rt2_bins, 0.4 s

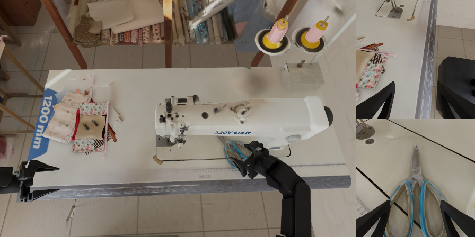R 628 -458 30, 60 51 -62, 64 -77 -1, 74. L 528 156 118, 15 -77 -62, -98 -19 0, 61. Base. Camera 424 -201 827, 40 -3 -92, -2 -100 3

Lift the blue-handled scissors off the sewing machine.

0 131 129 116 128 128 130 131 128 128 128 128 128 128 96 128 128 128
